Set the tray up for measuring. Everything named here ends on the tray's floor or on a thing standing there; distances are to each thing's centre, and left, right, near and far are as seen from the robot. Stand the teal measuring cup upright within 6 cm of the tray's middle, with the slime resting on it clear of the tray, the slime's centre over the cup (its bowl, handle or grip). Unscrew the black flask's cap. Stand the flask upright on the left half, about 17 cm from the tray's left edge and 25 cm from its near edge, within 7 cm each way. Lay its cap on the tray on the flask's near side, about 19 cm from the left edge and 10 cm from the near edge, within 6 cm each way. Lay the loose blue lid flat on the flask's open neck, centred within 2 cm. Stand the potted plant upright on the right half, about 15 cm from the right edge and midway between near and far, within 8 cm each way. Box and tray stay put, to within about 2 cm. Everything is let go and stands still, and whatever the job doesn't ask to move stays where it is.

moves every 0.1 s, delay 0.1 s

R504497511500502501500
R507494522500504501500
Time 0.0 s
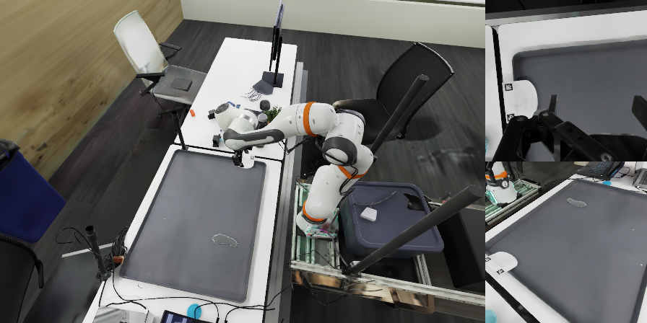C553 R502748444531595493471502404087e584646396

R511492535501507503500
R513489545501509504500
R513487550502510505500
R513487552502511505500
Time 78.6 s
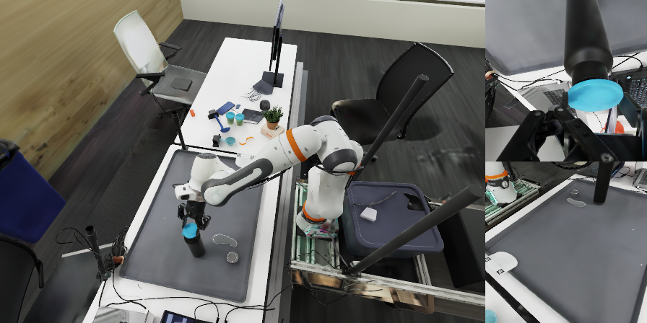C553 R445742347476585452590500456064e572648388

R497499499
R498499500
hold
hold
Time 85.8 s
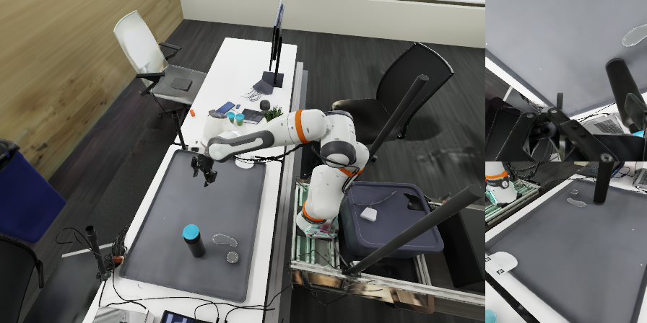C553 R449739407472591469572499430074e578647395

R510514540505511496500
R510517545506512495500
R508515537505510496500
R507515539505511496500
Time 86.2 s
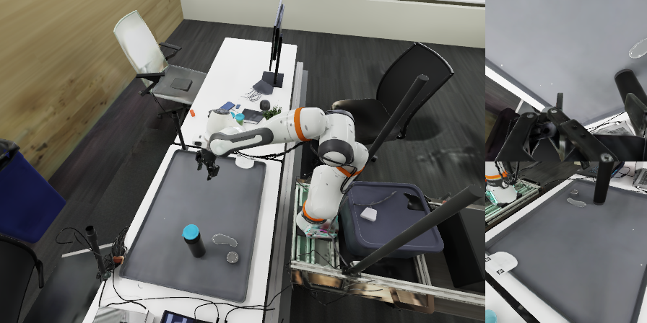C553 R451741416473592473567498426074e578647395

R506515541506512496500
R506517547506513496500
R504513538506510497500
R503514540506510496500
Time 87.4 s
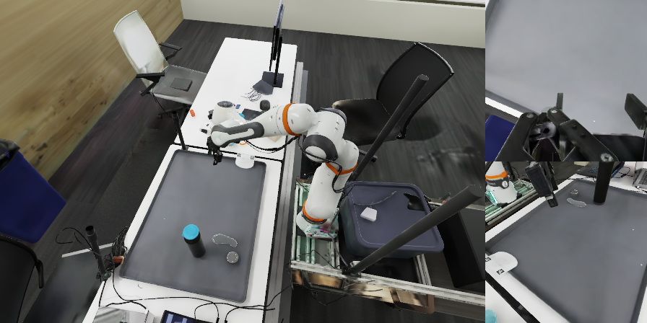C553 R458754450478597486544497410074e569649401

R499514544505511495500
R499516549505512495500
R498513541505510496500
R498514542504510495500
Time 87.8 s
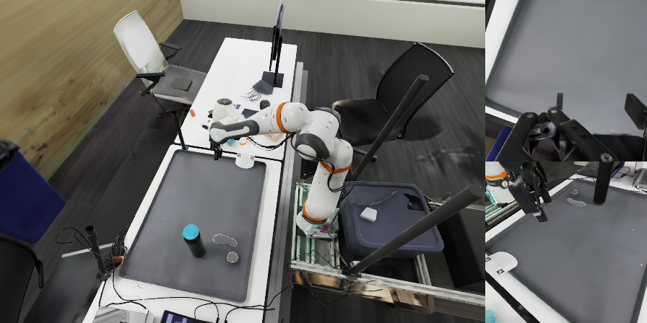C553 R459758461480598490536498407074e564651404

R497515544504511495500
R497516549504512494500
R498513540504509495500
R498514541503509494500
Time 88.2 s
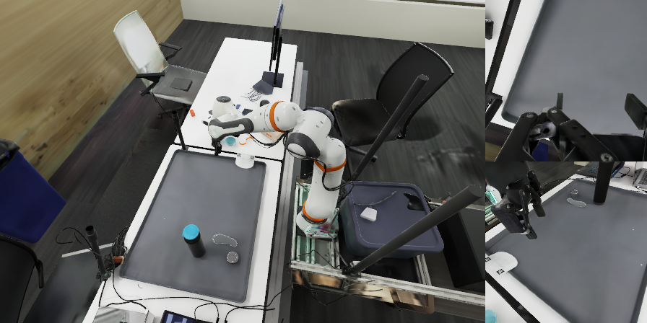C553 R459761471482598493529498404074e559654407

R497515542503510494500
R497516548503511493500
R498513539502509494500
R497514541502509494500
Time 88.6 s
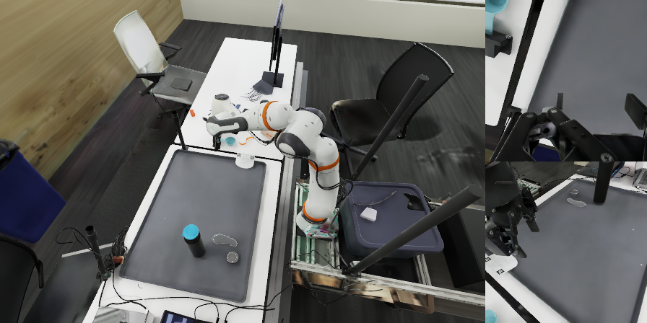C553 R458766484485599496520499402074e552658411

R495515542502509494500
R493516547501510494500
R494514538501509495500
R492515541501509495500
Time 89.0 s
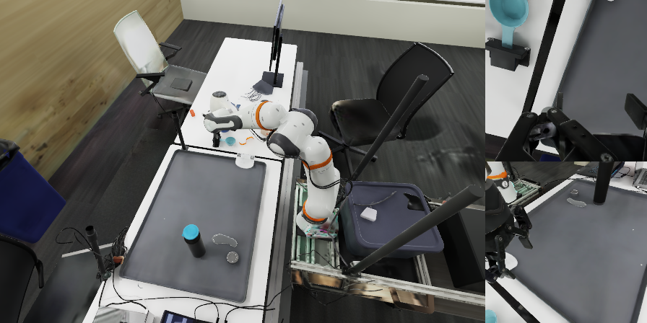C553 R458769495489599498513500401074e545664416

R490516542501509495500
R488517546500510495500
R489515538500509496500
R488517540500509496500
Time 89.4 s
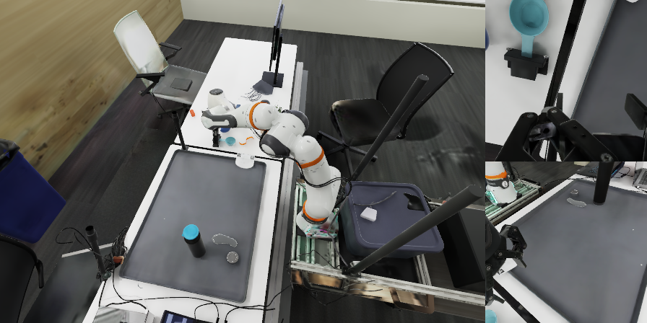C553 R457773505493600499507500400074e539671421

R488519542500509496500
R487520546500509497500
R489516538500508497500
R490518537500508498500
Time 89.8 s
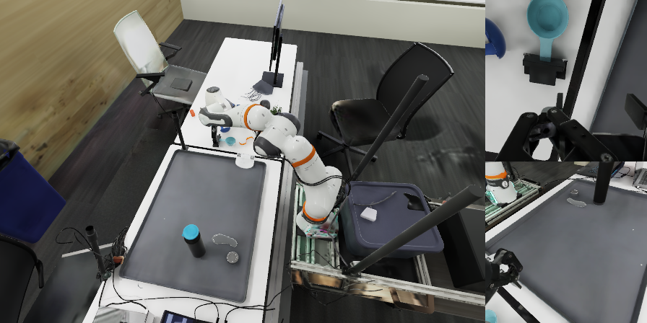C553 R455778516497600499502499400074e534681428

R490517534500507498500
R490516532500507498500
R491515530501507498500
R492513527501506499500
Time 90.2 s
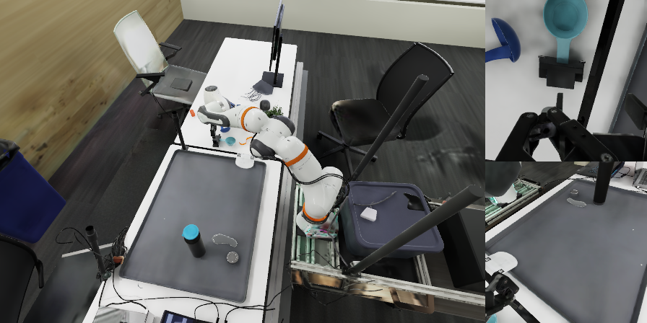C553 R453783524499600499498499400074e531691434

R493510521501506499500
R495508517500505500500
R496507515500505500500
R497507514500505500500
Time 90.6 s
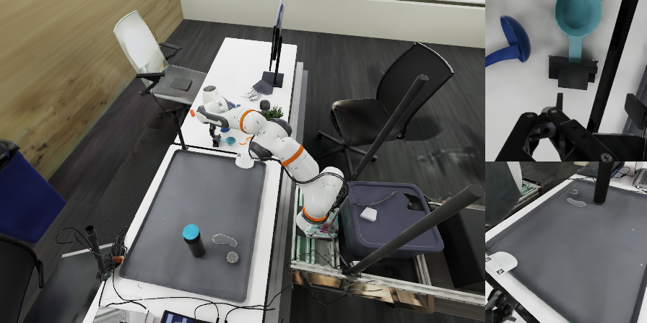C553 R452786528500600500496500400074e530699438

R498507514500505500500
R498507514500506500500
R499507513500506500500
R499505511500505501500
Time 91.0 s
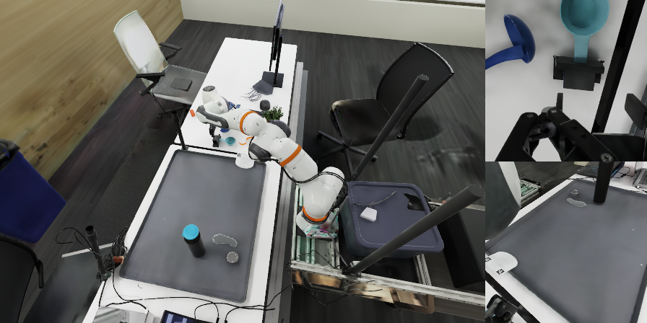C553 R451788530501600500496500400074e529704440

R499503508500505501500
R499501506500504501500
R500500505500504501500
R500500505500504501500
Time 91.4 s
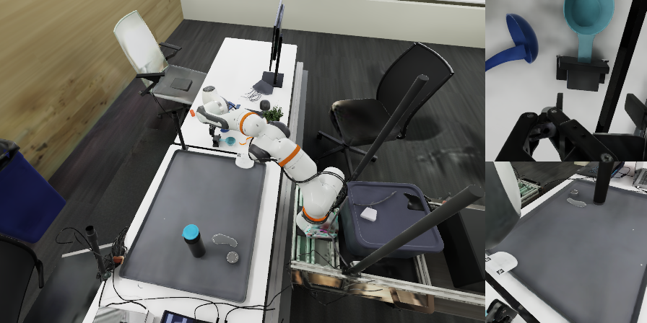C553 R451789532501600500495500400074e529707441

R501500505499505501500
R501500504499504501500
R500501503
hold
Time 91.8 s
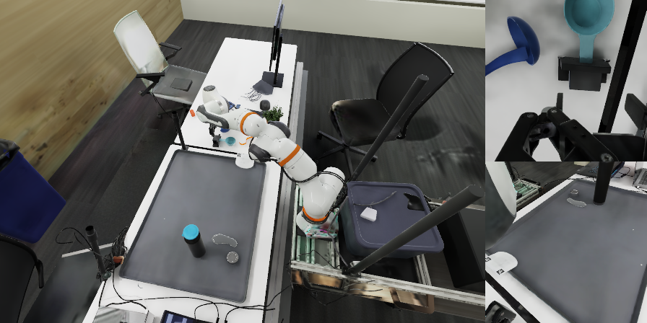C553 R451789532501600500492500400074e530707442

hold
hold
hold
hold
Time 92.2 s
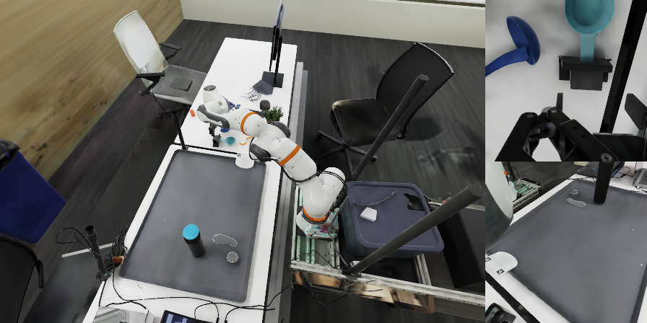C553 R451789533500600499491499400074e530709443

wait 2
R502511500
R503523501
R503533501
R502537502
R500535503
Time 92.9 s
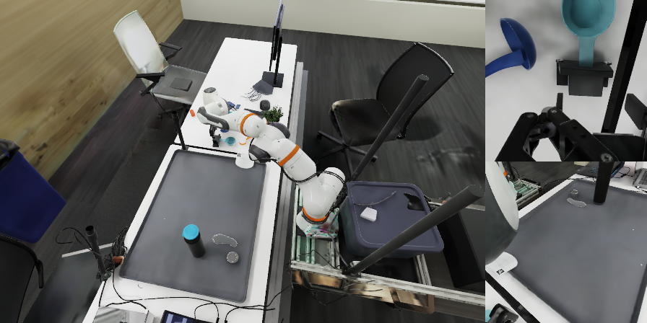C553 R452794532501600498491498400074e530711443

R498529504
R498520504
R497514504
R497511504502499502500
